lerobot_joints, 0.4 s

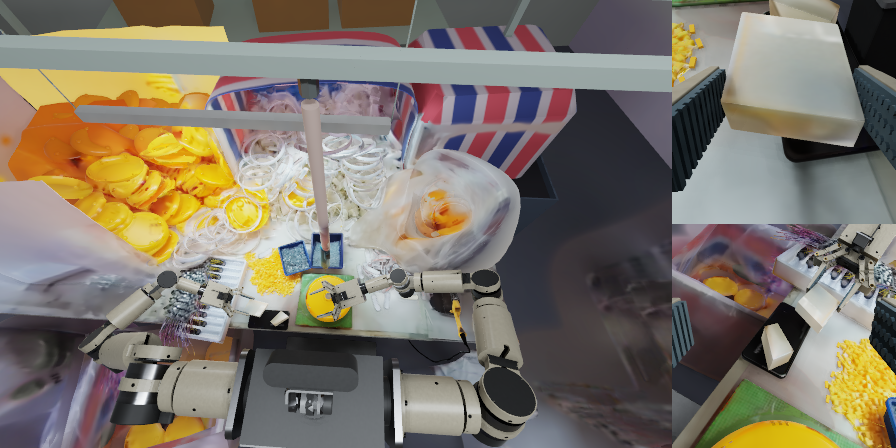R joints -26 77 159 88 -21 18 -122, 259 51 211, -26 89 -38, 88 38 28, 74. L joints -92 -33 117 -113 -106 66 80, 274 323 67, -13 -82 -55, -99 15 1, 56. Camera 33 -43 1219, 48 3 -88, 6 -100 0
{"right_j1.pos": -26.1, "right_j2.pos": 77.0, "right_j3.pos": 158.7, "right_j4.pos": 88.1, "right_j5.pos": -21.5, "right_j6.pos": 18.5, "right_j7.pos": -121.7, "right_grip.pos": 98, "left_j1.pos": -92.4, "left_j2.pos": -33.0, "left_j3.pos": 117.4, "left_j4.pos": -113.4, "left_j5.pos": -105.9, "left_j6.pos": 65.6, "left_j7.pos": 80.4, "left_grip.pos": 74}

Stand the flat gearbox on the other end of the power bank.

{"right_j1.pos": -26.1, "right_j2.pos": 77.0, "right_j3.pos": 158.7, "right_j4.pos": 88.1, "right_j5.pos": -21.5, "right_j6.pos": 18.5, "right_j7.pos": -121.7, "right_grip.pos": 100, "left_j1.pos": -85.2, "left_j2.pos": -33.7, "left_j3.pos": 114.2, "left_j4.pos": -108.7, "left_j5.pos": -113.3, "left_j6.pos": 68.1, "left_j7.pos": 93.4, "left_grip.pos": 54}
